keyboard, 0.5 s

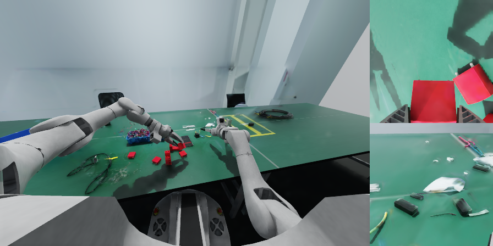R 242 453 753, 0 44 90, 100 0 0, 119. L -39 453 571, 69 71 12, -72 67 19, 44. Base. Camera 574, 0 46 89, 100 0 0

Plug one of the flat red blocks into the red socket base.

L> a63 r9 s12 i34 e30 j7 x44
